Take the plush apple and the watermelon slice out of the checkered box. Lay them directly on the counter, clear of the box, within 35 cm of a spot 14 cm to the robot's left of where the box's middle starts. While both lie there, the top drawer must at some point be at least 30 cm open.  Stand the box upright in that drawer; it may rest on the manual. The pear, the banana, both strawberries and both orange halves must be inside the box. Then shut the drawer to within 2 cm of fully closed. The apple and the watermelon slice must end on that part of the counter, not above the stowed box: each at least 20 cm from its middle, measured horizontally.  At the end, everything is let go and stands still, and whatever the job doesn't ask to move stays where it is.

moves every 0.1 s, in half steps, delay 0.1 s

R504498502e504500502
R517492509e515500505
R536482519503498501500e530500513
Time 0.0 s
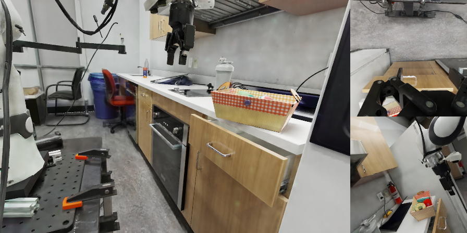C516 R501503393493600494460502591089e406400342

R559472531505496501500e551502521
R584462542509494504500e574504529
R604458549510492506500e595510538
R620454553512492509500e613516544
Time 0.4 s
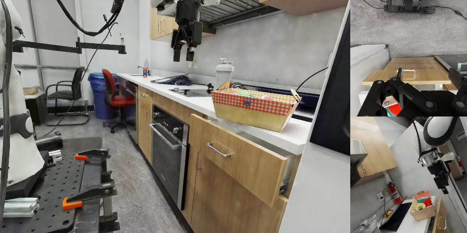C516 R508499397495600497458501591089e410400344

R631456556513490511500e628524547
R643458556515490510500e639534550
R650462557516488512500e644544551
R653468553516488512500e648556549
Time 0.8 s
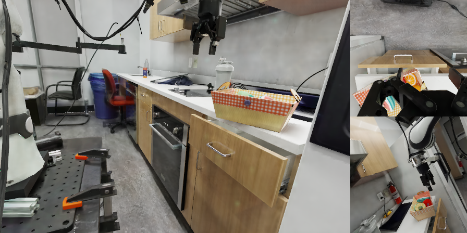C516 R526493404495600503455495589089e424403349

R652474551517486509500e649566546
R648480545517486509500e644576542
R640486540516486507500e637582539
R632490533516486507500e630588534
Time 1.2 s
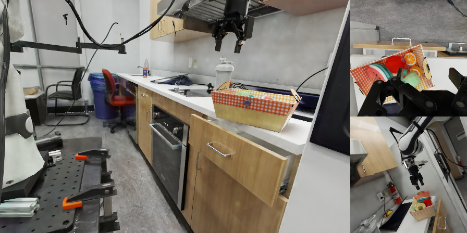C516 R547490410493599509450489586089e442410355

R620494528515486505500e618590529
R605498523514486504500e606588524
R591500517513488502500e592584519
R574500513513488502500e576576516
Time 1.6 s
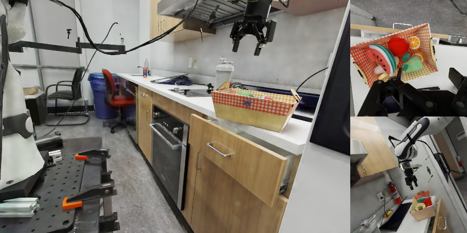C516 R563490412492599514446484583089e457420358

R557496511511490503500e560564512
R539494508508492502500e544550509
R523492508506494503500e531536505
R510490506504496502500
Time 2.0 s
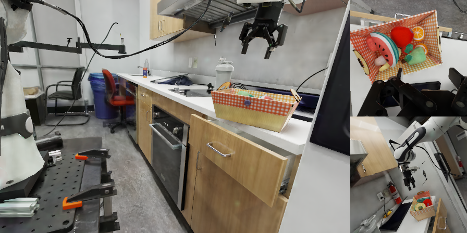C516 R571492413492598517444481580089e464427360

R505488504504496502500
R501488502504496502500
R499490503504496502500
R498492501
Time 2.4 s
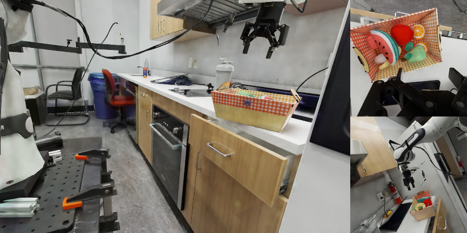C516 R572491414491598518443481580089e466429360

R500496500
hold
hold
hold
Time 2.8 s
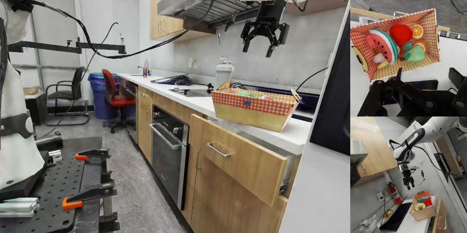C516 R572490414490598519442479579089e466429360

hold
hold
hold
R504510491497496495488
R507518484494490490488
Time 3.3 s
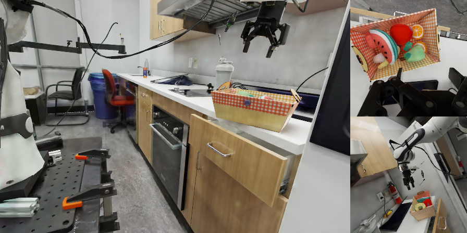C516 R572490414490598519442479579087e466430360

R516538468487482477491
R524554457481474467500
R522562446476470458500
R513562442473466458500
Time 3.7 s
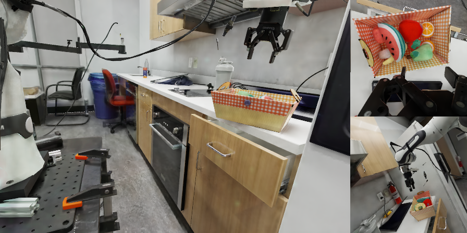C516 R577496411498599515434487574077e465428360

R507566443474468459500
R501570446475468461500
R498572460481476471500
R492572474487484482500
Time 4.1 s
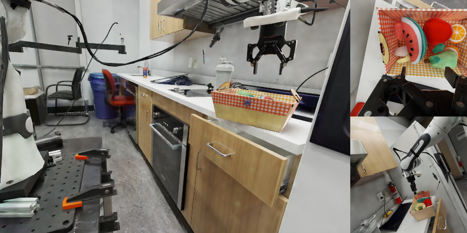C516 R582507404514599506423507564077e461424359

R493566488491490489500
R499562494494494490500
R507564500495494491500
R513568502495496491500
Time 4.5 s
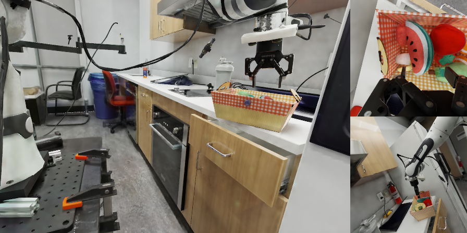C516 R582517401517599504422511561077e461424359

R516572504495496491500
R516572504495496491500
R515556505495496491500
R513540506495496491500
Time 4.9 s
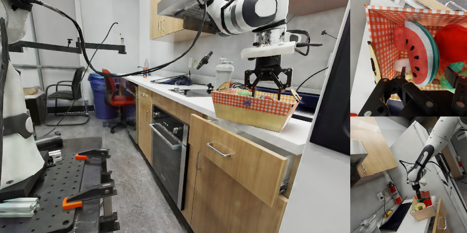C516 R583528401517599504421511561077e464428360

R510518506497496490460
R508504507497496490460
R507496508497496490460
R506496506496496493460
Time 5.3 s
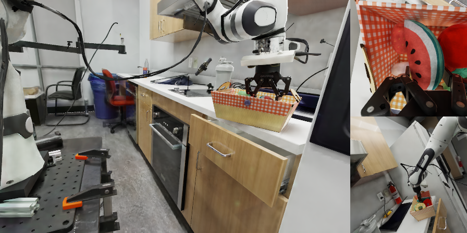C516 R584532401517598504421511561058e466430361

R504496507496496493460
R501498506496496493460
R499498503497498495460
R496500500499500498460
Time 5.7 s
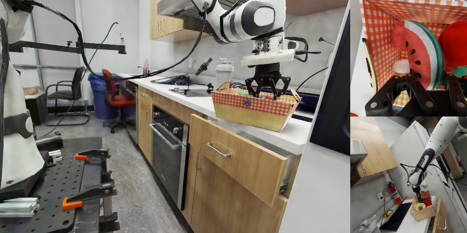C516 R585531402520598503420514559048e466430361

R494502497
R495500496
R495498496
R496498498
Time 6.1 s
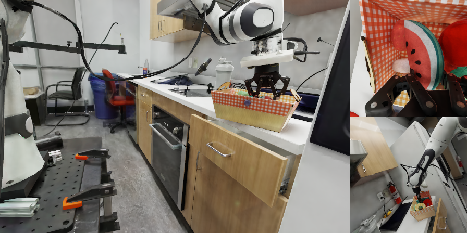C516 R585532402520598502420515558048e466429361

R496474498
R497450499
R491420512
R482398522
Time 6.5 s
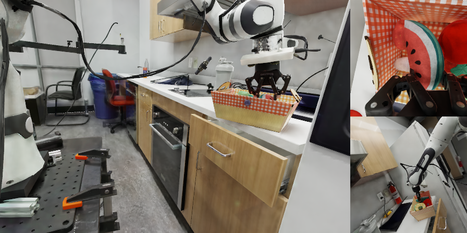C516 R586529402522598503421516559048e465428361

R466384554
R457380582
R451382604
R450386614
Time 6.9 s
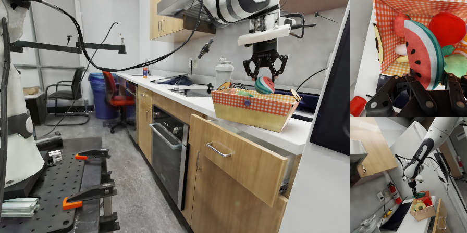C516 R582513409522597503421516559048e460424362

R465422580
R481458543
R495488512
R502502496499500505490
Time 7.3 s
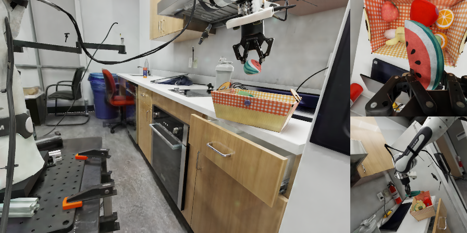C516 R576500422523597503421516559048e456421365

R504504495
R503504498
R504502500
R505502504
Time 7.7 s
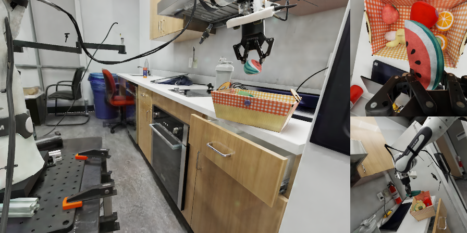C516 R576501421521598502421516559048e456421365

R504500507
R503500505
R502500503
hold
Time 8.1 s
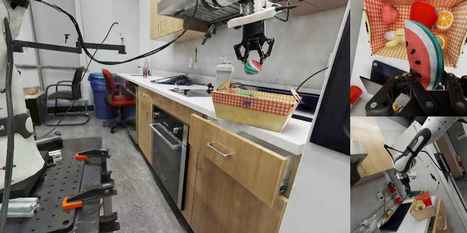C516 R577501421520598503421515559048e457423365

hold
hold
hold
R485498527
R473498554504498502490
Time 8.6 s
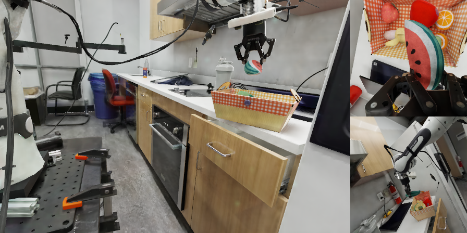C516 R577501422520598503421515559048e457423365

R465498575505498501490
R461498589506498503490
R460498595508500502490
R459500597508502502490
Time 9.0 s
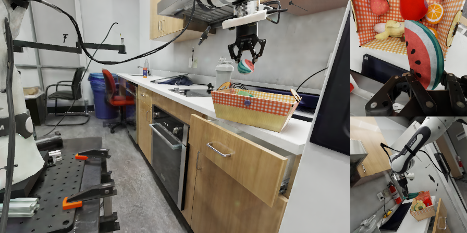C516 R572500432519598506418513556048e457423367

R469500578508504502490
R469502578509504504490
R469502582509504504490
R465502592510504506490
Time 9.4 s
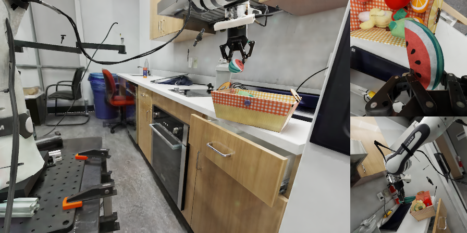C516 R567500443519598508417511555048e456424370

R468502581509504504490
R465510584509504504490
R464516585510504506490
R461520594510504506490
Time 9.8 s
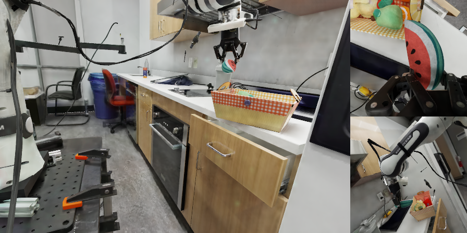C516 R563500454518598511416509554048e456426373

R470518580510504506490
R471526581509504504490
R470534584509506504490
R467542591511506503490
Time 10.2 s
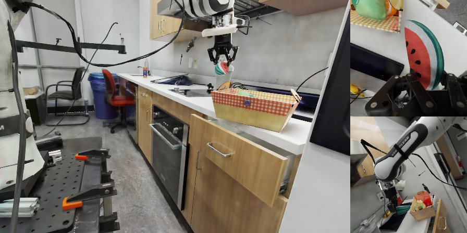C516 R558503464516598513415507553048e457429377

R474538579511506503490
R475542581510504501490
R479546584512504500490
R476552590512504500490
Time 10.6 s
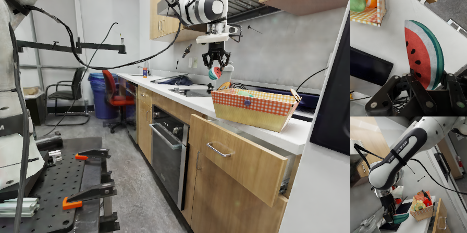C516 R553509474514598515415504552048e457433381

R478544579512506500490
R478548582512506500490
R479550584511506499490
R477554589511504499490
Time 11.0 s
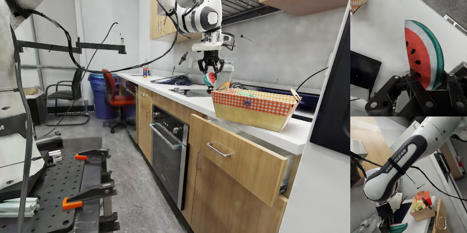C516 R549517483513598517415502552048e458438385

R483542574511504499490
R486554568509504499490
R488564560509506499490
R491558553508506498490
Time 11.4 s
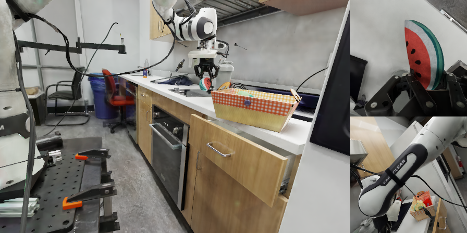C516 R546524491512598519414501551048e459443390

R495572544508506498490
R497582534508506498490
R500568528507506496490
R501552522507506496490
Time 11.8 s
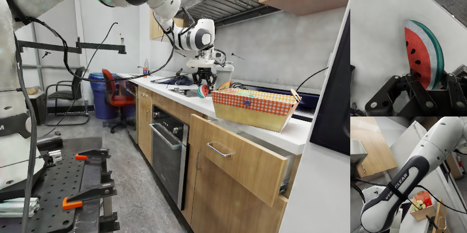C516 R545535494511597520414500551048e460449392

R499528519505506497540
R498508517505506497540
R498500517505506497540
R498498517505506497532
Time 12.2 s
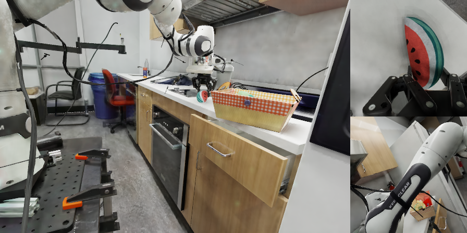C516 R545540495511597520414499551061e461451393

R497500515505506497523
R497500515505506497513
R496502514
R495504507
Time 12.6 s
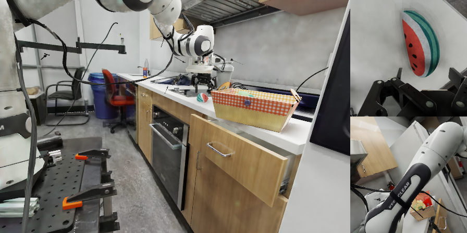C516 R545539496512597522415499552089e461451393

R497506502
R498504497
R501502495
R501498495
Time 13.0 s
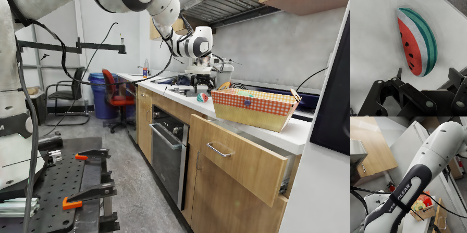C516 R545540497513597522416499554088e460452394

R500496496
R497496499
R493470492
R490446487
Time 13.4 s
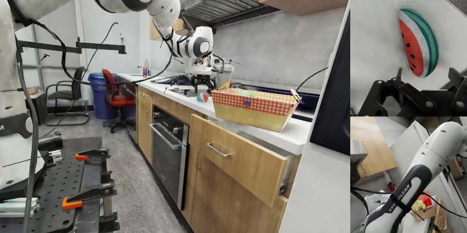C516 R545540497513597522416499554088e460451394

R489404465498498504500
R485374442494496506500
R487360408491496512500
R490358386487494517500
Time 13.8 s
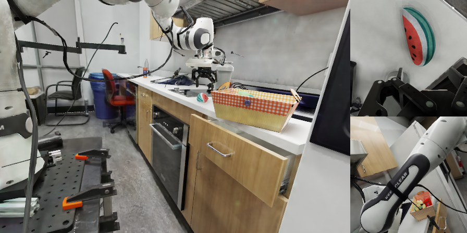C516 R546528495514596523416499555088e459445391

R492364373486492520500
R492372373487490521500
R485416409491490517500
R481456446494490513500
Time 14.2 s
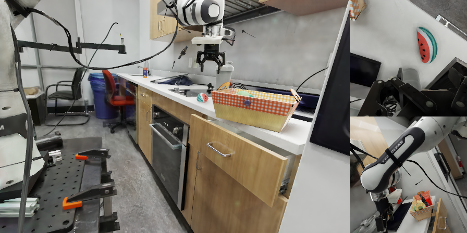C516 R548507479508598518416497555088e457434384

R478488478496490509500
R477506492497492506500
R481508495497492506500
R485502495499492505500
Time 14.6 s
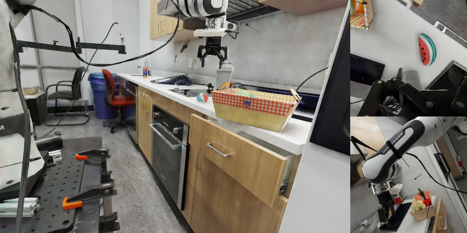C516 R547504475505598517416495554088e456431381

R492498493498494504500
R496496493
R501494495
R502494496
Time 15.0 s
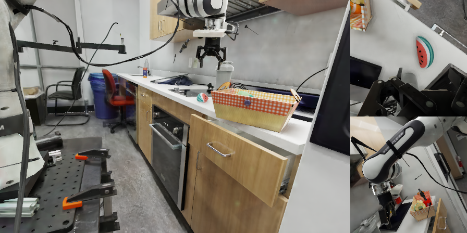C516 R545505475503599516415494552088e456431381

R502494499
R503496501
hold
hold
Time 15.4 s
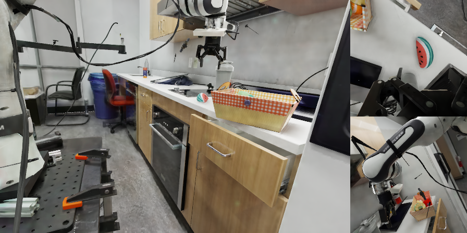C516 R545504474502599516414494551088e457431380

hold
hold
hold
hold
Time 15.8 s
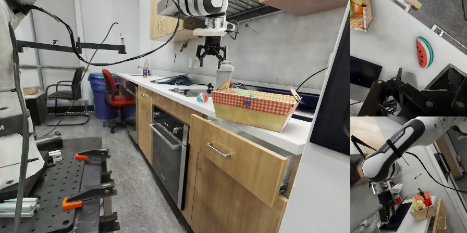C516 R545504474503599516414494551088e457431380

hold
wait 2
R519502468498500501500e506498490
R561504385494500506500e517488461
R608506266490498510500e529474421
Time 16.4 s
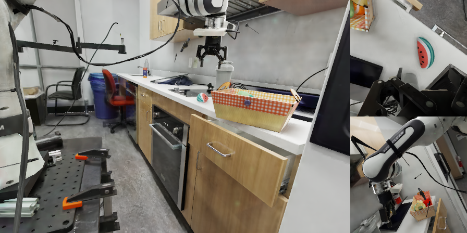C516 R546504472503599515414495551088e457431379

R596502289493498508500e523474427
R597498219495496515500e519460400
R566496188499494519500e505450389
R530496266501494518500e494454413
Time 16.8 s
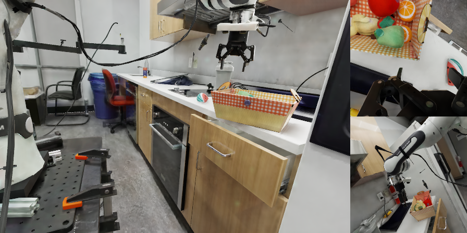C516 R564505436499600508414494551088e462430369

R511494273505496518500e485452414
R489494336507496512500e479458438
R478496405507496508500e475464461
R474496459507496505500
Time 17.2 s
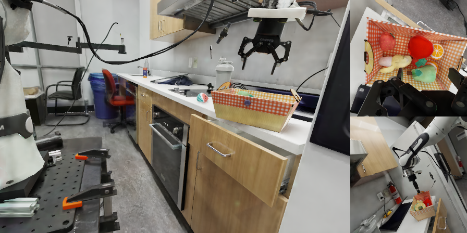C516 R571505400491599507414489551088e464426357

R472496495506498503500
R475498509506498503500
R478498510506498503500
R482498508505498501500
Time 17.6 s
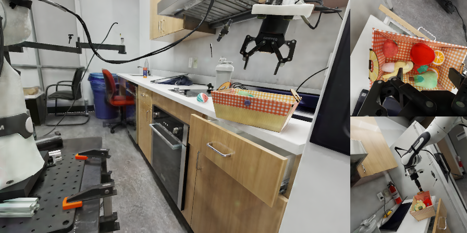C516 R570505397490599507414487550088e463424355

R486496503
R491496501
R497498499
hold
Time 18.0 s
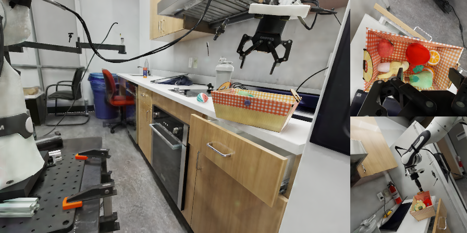C516 R567504398488599509414485549088e462423355

R508502498
R509504499
R510504501
R506504503
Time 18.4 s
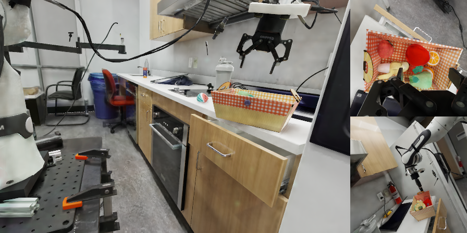C516 R567504397489599509414485549088e461422354

R505502504
R504502502
hold
hold
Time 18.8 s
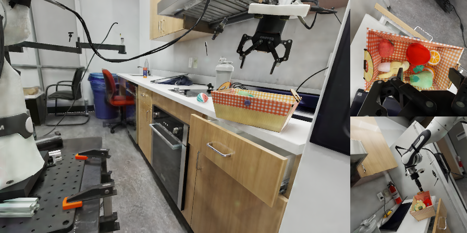C516 R567504397489599509414486549088e461422355

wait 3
R500530504503502498500
R497560506508502498500
R494564506508502498500
R489576504506502499500
R490580506506502499500
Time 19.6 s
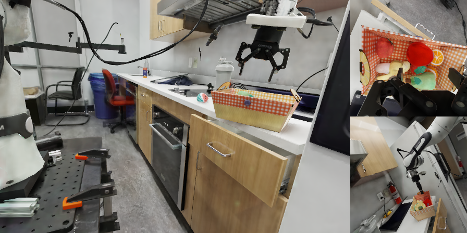C516 R568511399491599512414486549088e461422355

R491560505
R490558506
R491556508
R493562511
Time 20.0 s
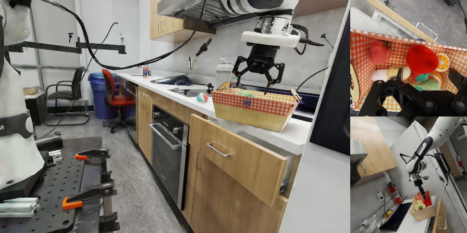C516 R566522399492599514415486550088e462423355

R492568514
R492572518
R491574521
R492556518
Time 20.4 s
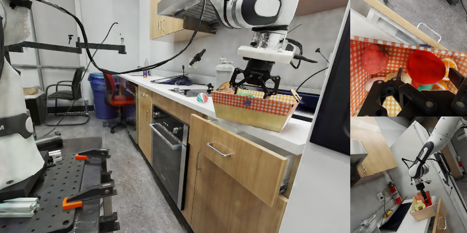C516 R566532400492599514415486550088e463425356

R494540517
R496518514503498501460
R497506511502498499460
R499500510502498499460
